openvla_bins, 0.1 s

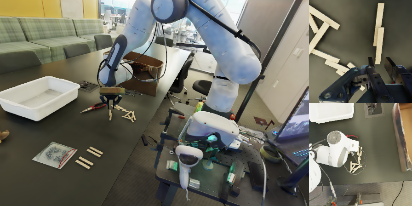R -284 26 976, -17 84 52, -96 -2 -28, 24. Camera 599, 16 -85 -51

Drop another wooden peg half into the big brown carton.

128 130 129 128 128 128 70
